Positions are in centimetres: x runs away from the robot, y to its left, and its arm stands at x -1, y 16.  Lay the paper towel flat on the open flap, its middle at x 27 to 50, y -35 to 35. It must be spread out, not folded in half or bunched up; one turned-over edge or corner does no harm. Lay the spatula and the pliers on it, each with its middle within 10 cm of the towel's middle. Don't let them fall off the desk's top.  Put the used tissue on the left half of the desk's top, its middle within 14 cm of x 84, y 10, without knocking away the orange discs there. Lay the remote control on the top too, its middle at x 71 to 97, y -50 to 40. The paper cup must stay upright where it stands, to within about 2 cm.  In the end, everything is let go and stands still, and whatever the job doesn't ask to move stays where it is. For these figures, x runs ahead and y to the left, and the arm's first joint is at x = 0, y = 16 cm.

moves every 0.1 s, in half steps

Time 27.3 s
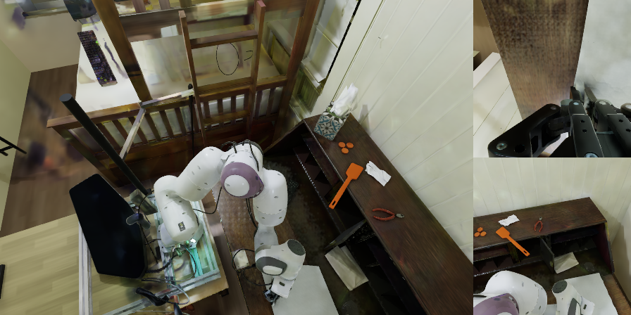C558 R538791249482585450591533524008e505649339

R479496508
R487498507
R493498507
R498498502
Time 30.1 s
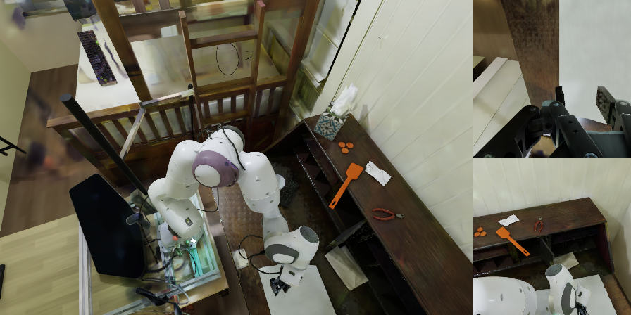C558 R545768260481587455593530520040e486633340

R586390636526536483500
R588392634528540479500
R588392634530542479500
R588392636530544479500
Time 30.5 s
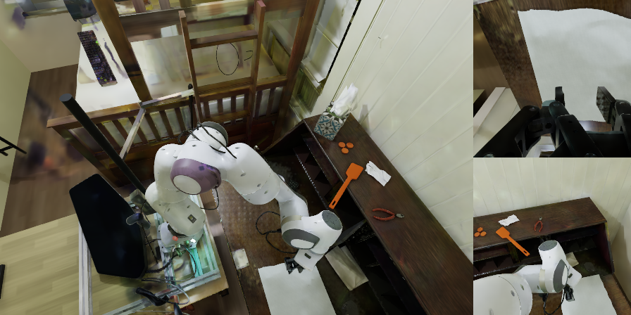C558 R559751278483594470598520507040e475626335

R590392638532546479500
R592392640532548479500
R594394641532548479500
R595398645532548481500
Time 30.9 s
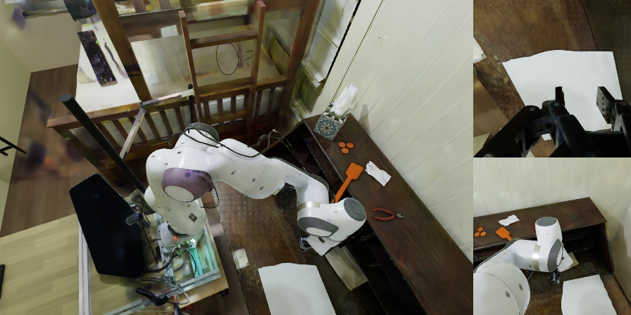C558 R572735296490599489599509488040e471624330

R597400647532548481500
R599408651530548481500
R601414651528546483500
R604424655528546483500
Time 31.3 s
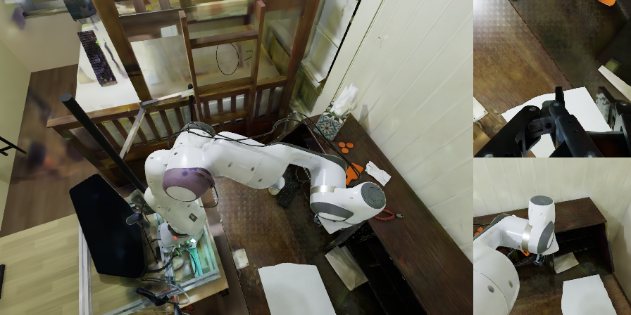C558 R587719316501600507595501468040e471624331

R608436656527544485500
R614454658525544487500
R618470657523542488500
R620494657519538490500
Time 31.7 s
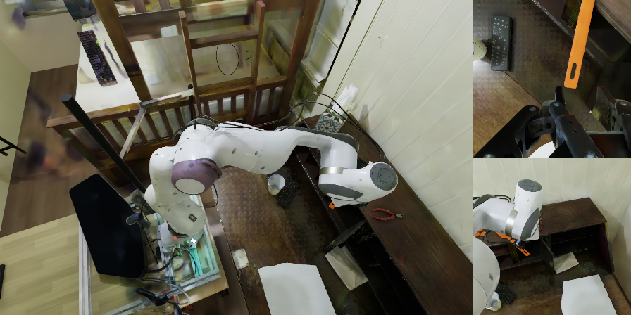C558 R601708338513597522587500451040e474626337

R624510657517536490500
R618530637511532493500
R608546618509528493500
R587564584504520496500
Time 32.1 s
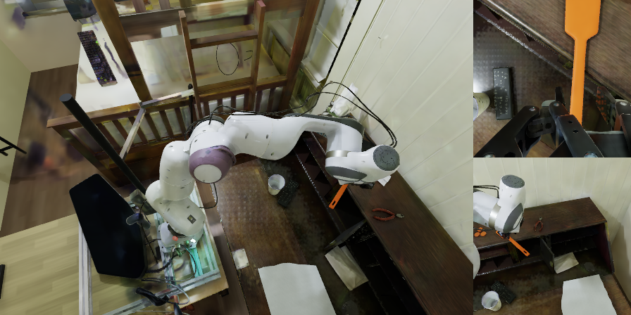C558 R614708357519594527580501441040e482631345

R568574556502516498500
R548560535500512498500
R537542525502510498500
R528526523502508498500
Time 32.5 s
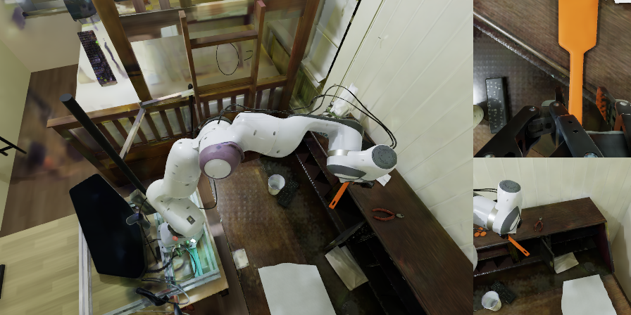C558 R618714360520595526579500438040e486635349

R522518524504508498500
R521516526504506498500
R519520526504506498500
R516520523
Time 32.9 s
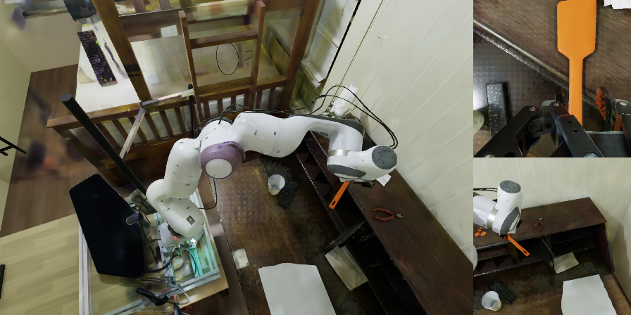C558 R620715361521594527578501437040e487636350

R514518515
R509510507
R504502502
R500496500
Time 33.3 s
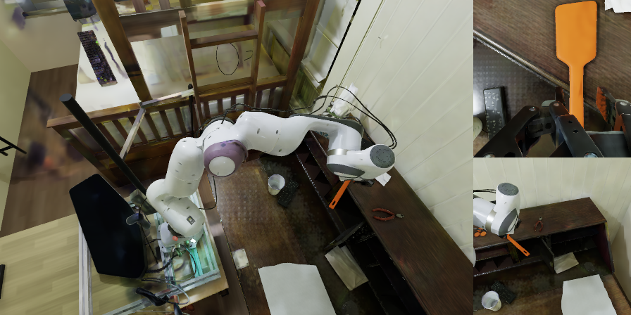C558 R622717363522594526577500436040e488638352

R498492498
R496494498
R496496496
R494496497
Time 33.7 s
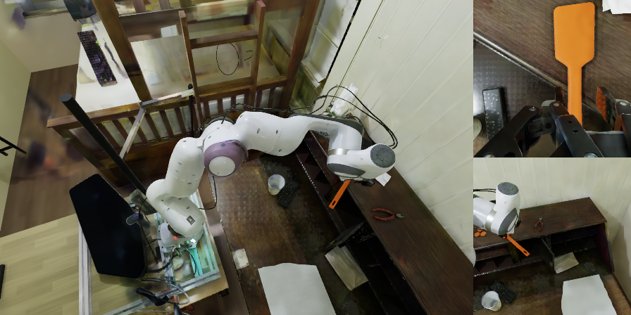C558 R622717363522594526577500436040e488638352

R494498499
R492498501
R492498503
R492498503
R492500503
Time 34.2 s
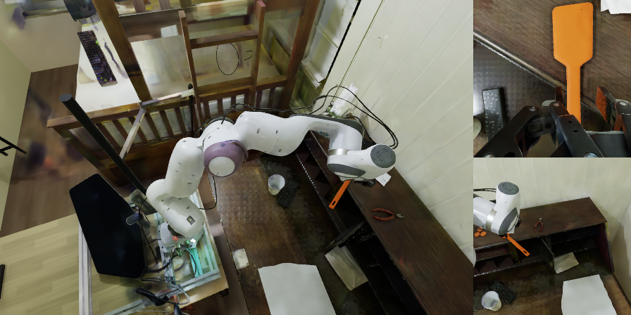C558 R622716362523594526577500436040e488638352

R492500503
R492502501
R494502501
R494502499
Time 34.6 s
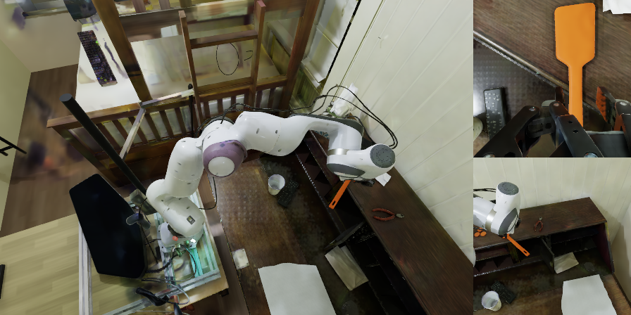C558 R622716363522594527577500436040e488637352

hold
hold
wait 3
R509518507
R516536515498500502500
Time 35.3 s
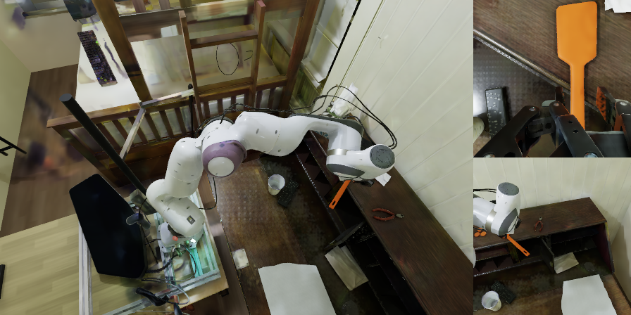C558 R621717363522594527577501436040e488637352

R520554516
R525568514
R531564507
R534556501
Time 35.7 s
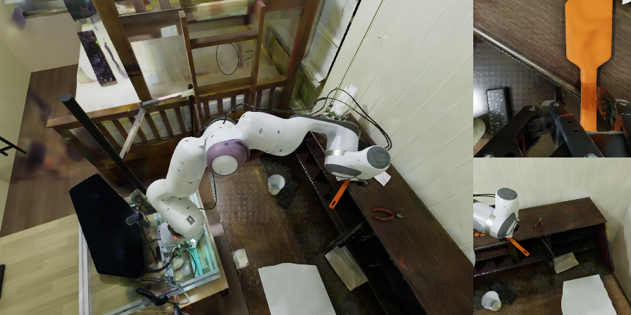C558 R620724366519594527577502436040e490639353

R534542497
R532530497
R530518499499500494500
R528512499
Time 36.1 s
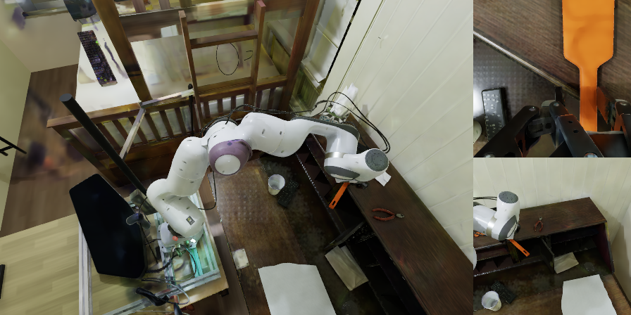C558 R621728365519595526577502436040e491641354

R526510501
R526510501
R526510499
R526510499
R524510500
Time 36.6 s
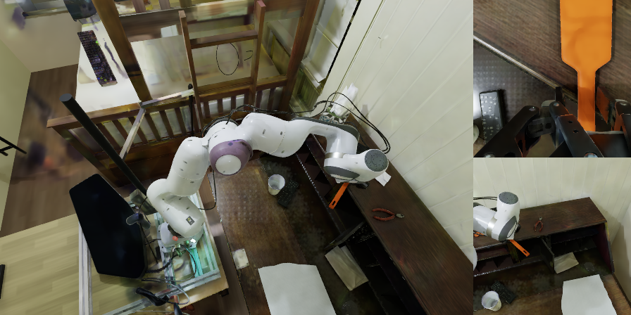C558 R623728365521594526577501436040e492642354

R518506500
R512502501
R506498501
hold
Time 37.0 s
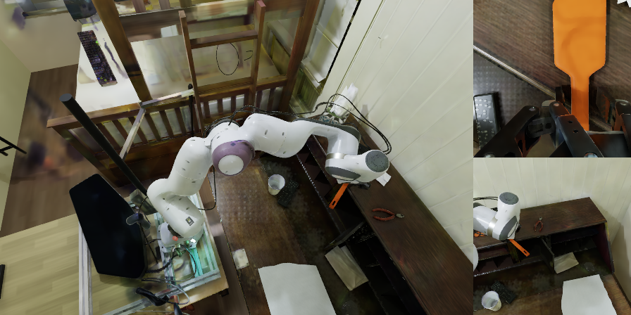C558 R625729365522594526577500436040e493643355

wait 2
R496500498
R496500498
R496500500
R496500500
R496500500
R496500500
R496500500
R496500500
R496500500
R496500500
R496500500
R496500500
R496500500502500500460
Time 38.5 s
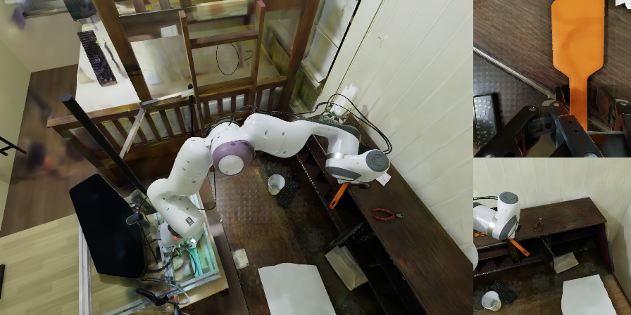C558 R625729365522594526577500436038e493643355

R496500500502500502460
R496500500502500500463
R496500500500500500473
R496500500500500500480
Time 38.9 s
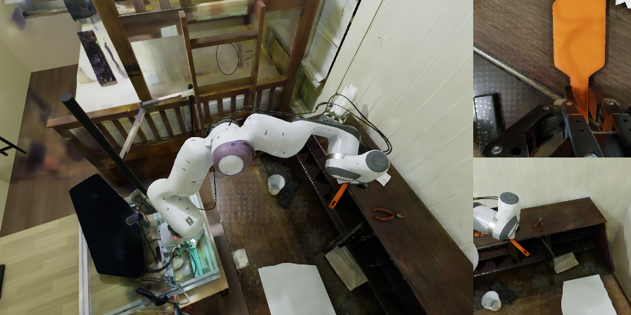C558 R625729365522594526577500436020e493643355

R496500500500498500480
R496500500500498500480
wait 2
R492472499
R487444495
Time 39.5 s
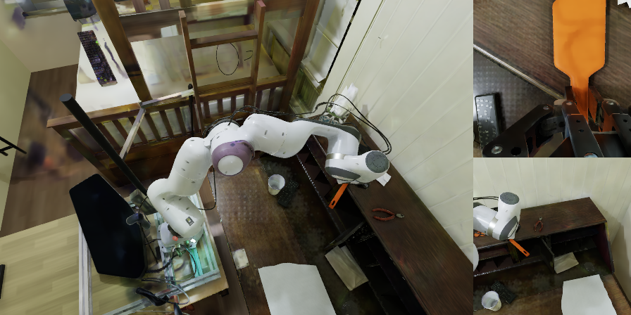C558 R625728365522594527577501436020e492642354

R467418475500496500490
R447400455498494500490
R420412420496486502490
R397432396496480502490
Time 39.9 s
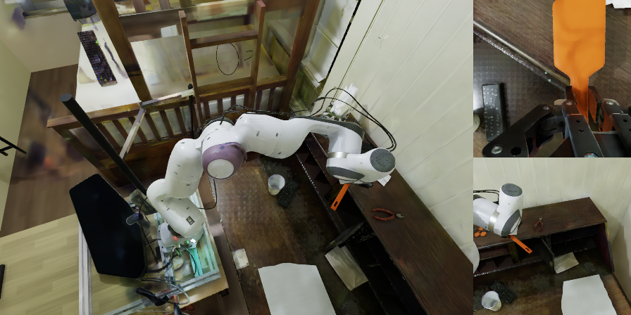C558 R619716359521594528580500439020e486635348

R385466373498472502490
R378490361498468502490
R383518357500464502490
R389536358500462502490
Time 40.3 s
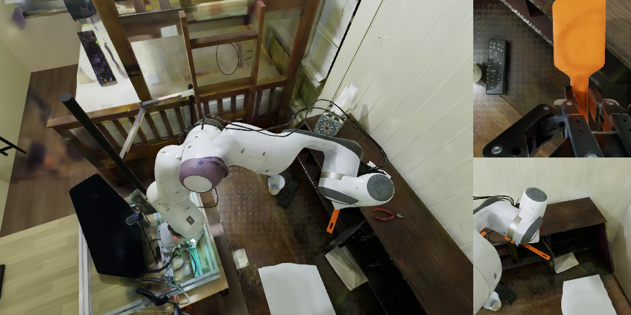C558 R603714338516594531588500453020e477627337

R406556359500460502490
R418572357498458500490
R434588358496456500490
R448598362494456501490
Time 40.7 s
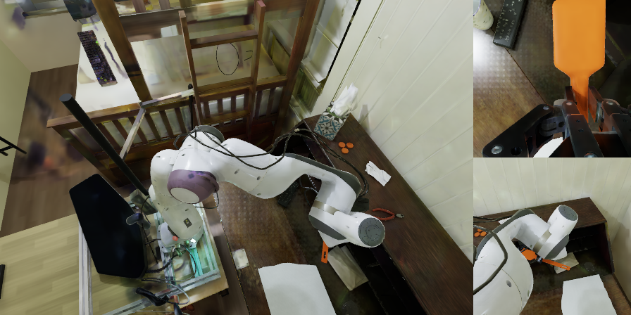C558 R590725317509593535597501474020e475625329

R463610367496458500490
R477622370494458501490
R485634371494460503490
R489640368494460503490
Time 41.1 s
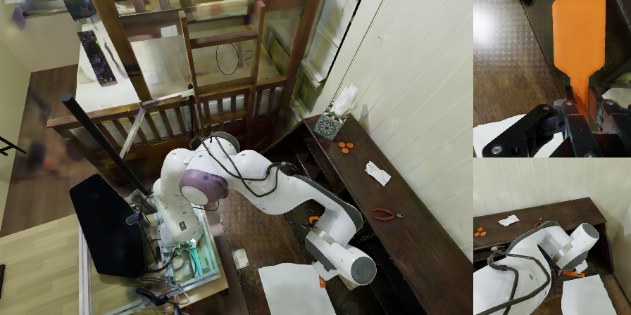C558 R582742300503593537600499496020e485630328

R493640366494460503490
R495640364494462503490
R497638366494464503490
R497636368494468505490
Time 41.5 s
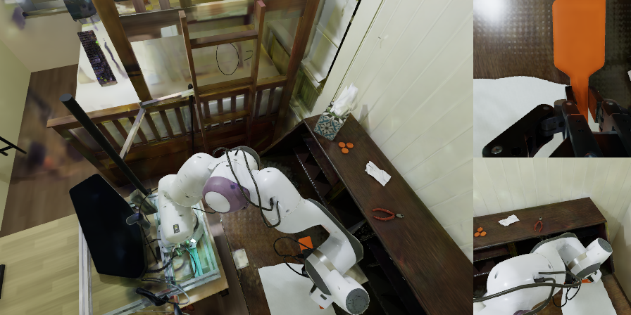C558 R577762282496593536599498515020e498641325

R501626383494474505490
R504618399496478504490
R511604425496486502490
R516594442496492502490
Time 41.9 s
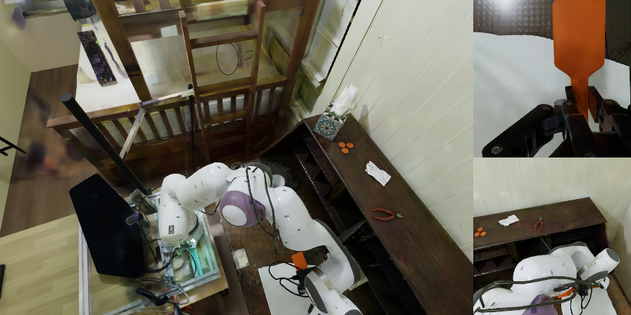C558 R574778270492593536597499525020e508652319

R520578458496496502490
R521568466494498503490
R521558468492498501490
R521550470492500501490
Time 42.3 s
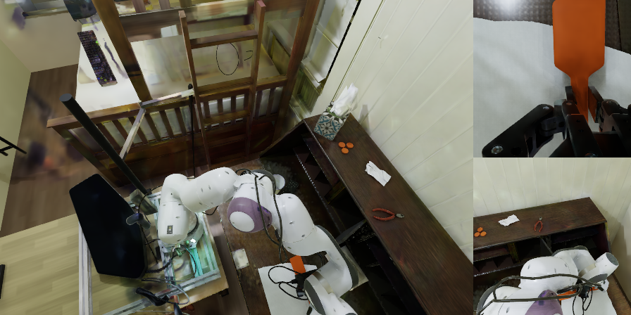C558 R574787269490593536596500526020e512658317

R519544470492500499490
R519538470494500499490
R517530470494502499490
R515522470494502499490
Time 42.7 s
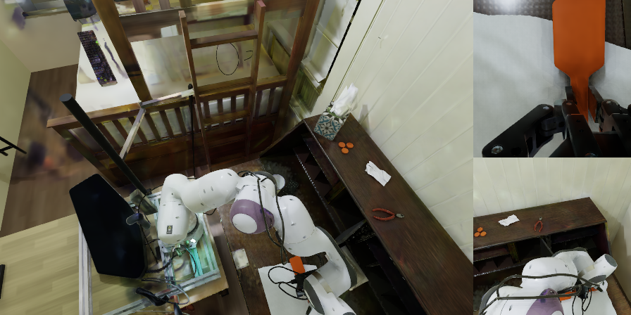C558 R575790269490593536596500526019e513660317

R515518470494502501490
R515514470494500501490
R515514472494500501490
R513514473494500501490
